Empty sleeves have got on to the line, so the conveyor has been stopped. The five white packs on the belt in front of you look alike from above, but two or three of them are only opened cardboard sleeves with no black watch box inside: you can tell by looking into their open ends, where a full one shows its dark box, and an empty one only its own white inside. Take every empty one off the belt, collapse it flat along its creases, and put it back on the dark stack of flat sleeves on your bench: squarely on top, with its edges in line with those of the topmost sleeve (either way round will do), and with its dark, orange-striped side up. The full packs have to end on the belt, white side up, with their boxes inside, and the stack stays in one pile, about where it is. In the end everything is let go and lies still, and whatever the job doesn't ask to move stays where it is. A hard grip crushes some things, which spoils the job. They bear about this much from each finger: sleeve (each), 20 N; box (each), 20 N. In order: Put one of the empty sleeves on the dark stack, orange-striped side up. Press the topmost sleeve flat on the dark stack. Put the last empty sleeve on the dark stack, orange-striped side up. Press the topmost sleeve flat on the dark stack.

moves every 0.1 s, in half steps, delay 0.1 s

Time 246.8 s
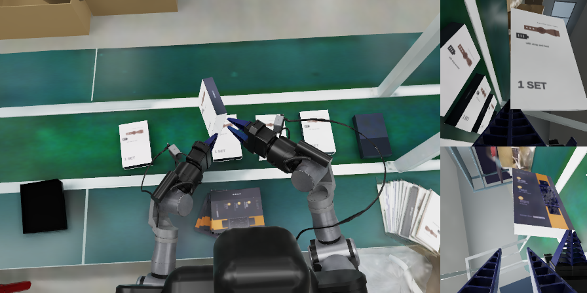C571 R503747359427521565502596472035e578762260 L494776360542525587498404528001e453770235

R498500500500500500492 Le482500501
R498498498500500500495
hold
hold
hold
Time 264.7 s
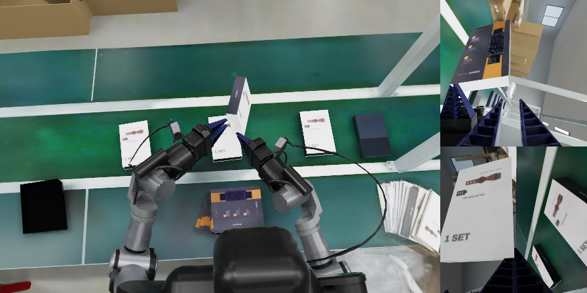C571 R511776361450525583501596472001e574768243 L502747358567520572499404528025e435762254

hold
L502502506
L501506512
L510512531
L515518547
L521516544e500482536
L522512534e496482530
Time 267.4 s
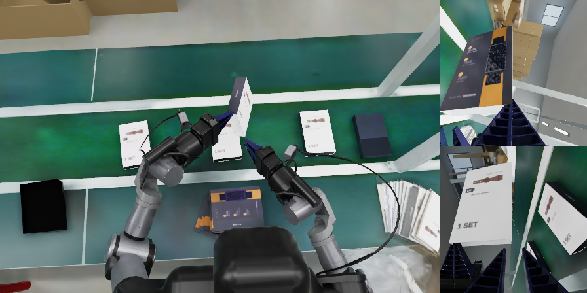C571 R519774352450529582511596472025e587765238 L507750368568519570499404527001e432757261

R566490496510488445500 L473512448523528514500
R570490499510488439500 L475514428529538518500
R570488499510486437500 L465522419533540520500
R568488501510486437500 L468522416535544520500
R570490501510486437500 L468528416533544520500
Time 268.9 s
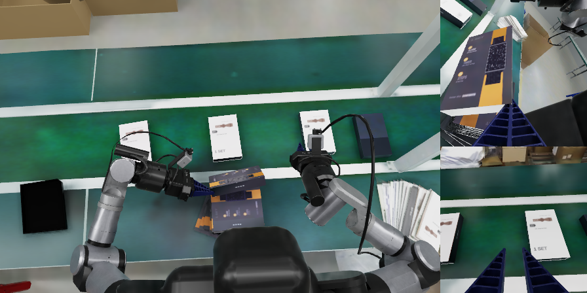C571 R565770349495558582600501505025e618738255 L493770303591537484510440421001e414751254

L498542440493514508500
L500550442482504503500
L502558440474500500500
L504570444470500498500e500512474
L503576452470500498500e505510486
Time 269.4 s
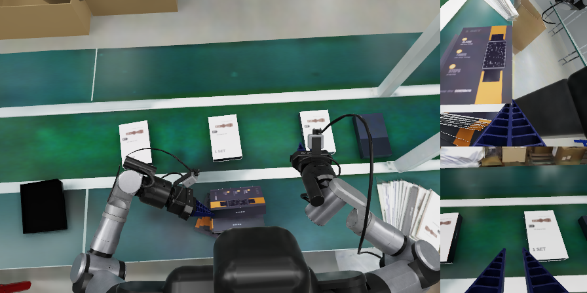C571 R566770350496558582600500505025e618737255 L493781290590535474505431428001e414753249

L498576468472498502500
L499566478474498500500
L499546488484500501500
L498530496490500501500
L498514500
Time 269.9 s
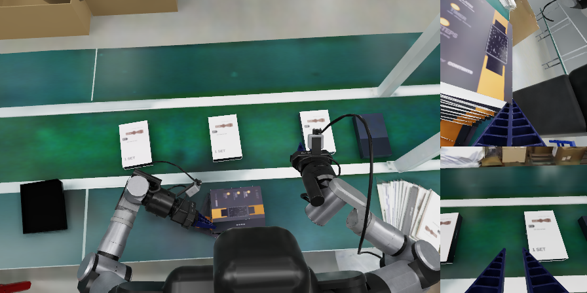C571 R566770350496557582600500505025e618737255 L494796284590528468504419442001e417756248

L498508500e492492505
L498504500e490492503
L494506500
L496506500
L496506500
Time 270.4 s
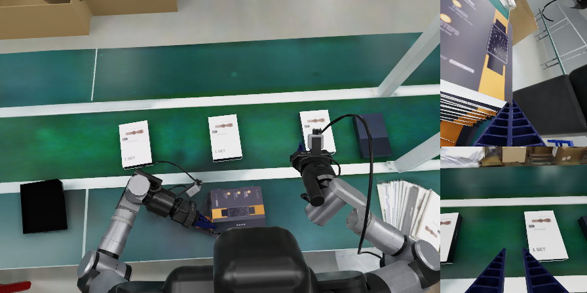C571 R566770350496557582600500505025e618737255 L494796284590527467504418442001e417756249

L496504500
hold
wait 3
L500502500
L500504500
L502508498
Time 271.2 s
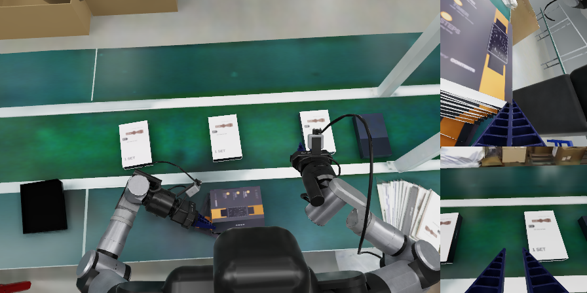C571 R566770350496557582600500505025e618737255 L493797283590528467505418443001e417755249

L502512496500500502500
L502510496
L502506496
L502504496500500500514
L502504498500500500510
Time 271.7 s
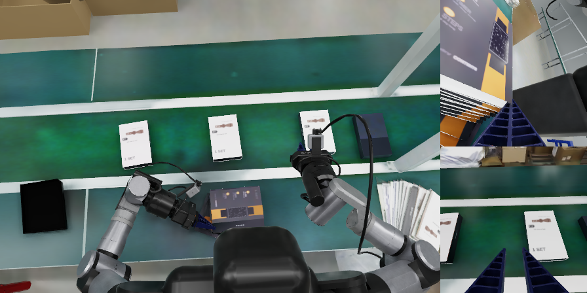C571 R566770350496557582600500505025e618737255 L493798283590529467506418443003e417755249

L492500503500500498511
L480496507500500500505
L469490512e479480511
L463484516e477476512
L479474511
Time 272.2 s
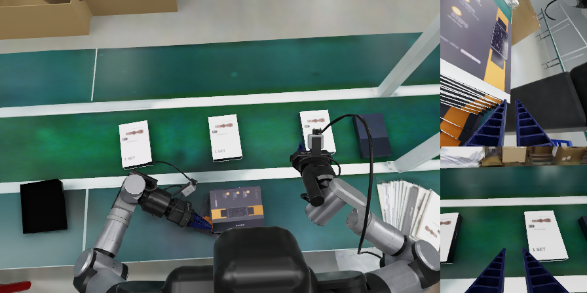C571 R566770350496557582600500505025e618737255 L489797284590529468506418443015e415754250

L496460506504500500500
L517466509520506505500
L531480516531510512500
L551490523547514517500
L560496528557518522500
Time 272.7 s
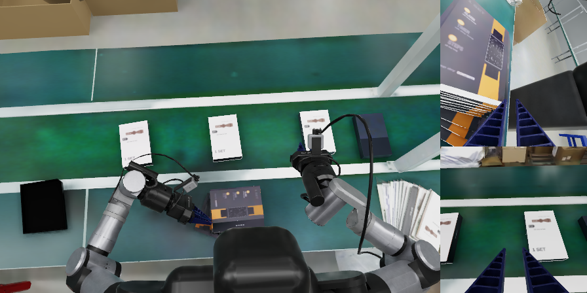C571 R566770350496557582600500505025e618737255 L491792288586540470509428431015e412750252

L557496522551518519500
L547496517541514515500
L527506510524508508500
L516512505510504501500
L504526506
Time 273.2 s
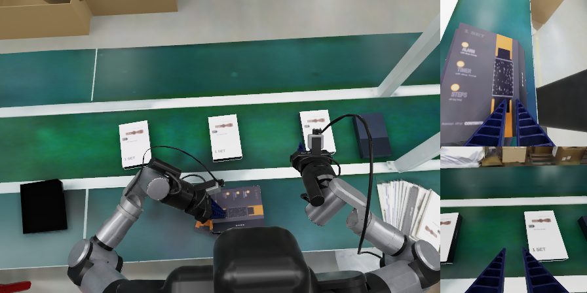C571 R566770350496557582600500505025e618737255 L502793293577560479509457410015e413749256

L502534506
L502532504
L502528502
L500514500
L500506500
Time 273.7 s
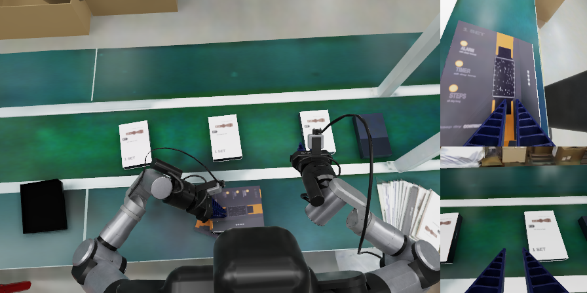C571 R566770350496557582600500505025e618737255 L502799295577560479508458410015e415751256

L500506498
L500504498
L500504498
L500504498
L500504500
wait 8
R500502500500500500540 L498496498
R500500500500500500540 L498488498
R500500498500500500540 L480454503500500502540
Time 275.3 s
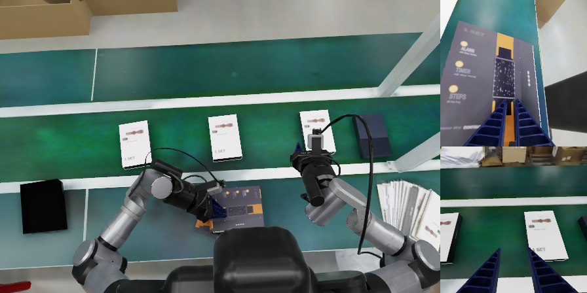C571 R565770350496557582600500505048e618737255 L502799295577560479508458410015e414750256

R500500500500500500540 L461422507500502500540
R500500500500500500533 L425410519502502498540
R500500500500502500518 L398412521502500500540
R500500500500502500505 L408436520502498502540
L433456516502500500527
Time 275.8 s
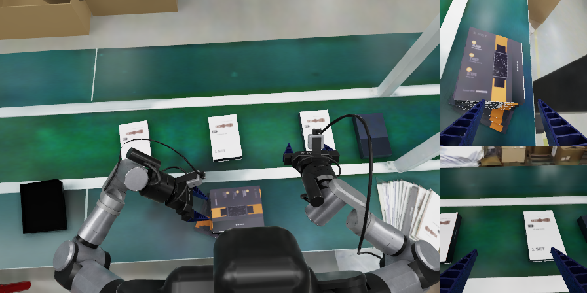C571 R566770349496558582600500505103e618738255 L484780298576561479509457410092e405742256

L465478508500500498511
L488490505
L500496498
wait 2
L500496500
hold
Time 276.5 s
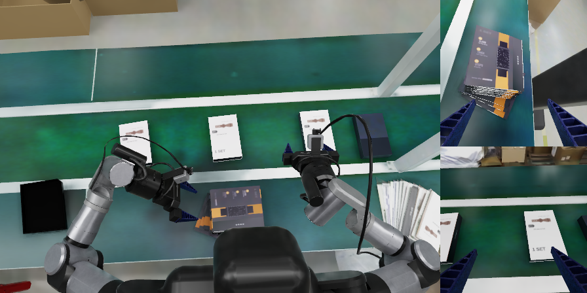C571 R565770349496557582600500505103e618738255 L479777299577560479509457410103e403738255

hold
hold
hold
hold
hold
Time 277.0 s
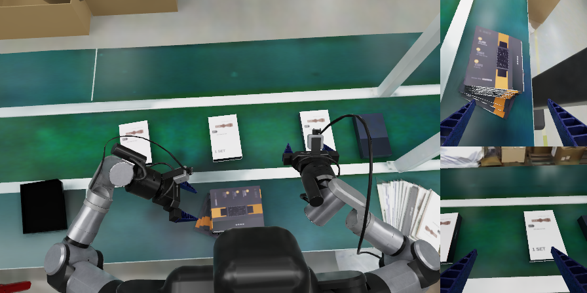C571 R565770349496557582600500505103e618738255 L479777298577560479508457410103e403738255

hold
hold
hold
hold
hold
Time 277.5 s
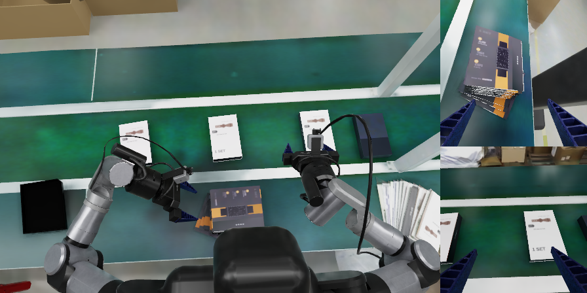C571 R565770349496557582600500505103e618738255 L479777298577560479508457410103e403738255

hold
hold
hold
hold
hold
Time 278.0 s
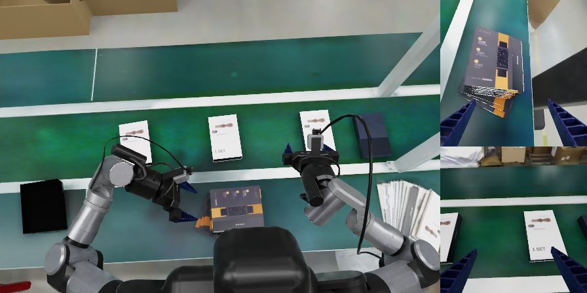C571 R565770349496557582600500505103e618738255 L479777298577560479508457410103e403738255

done
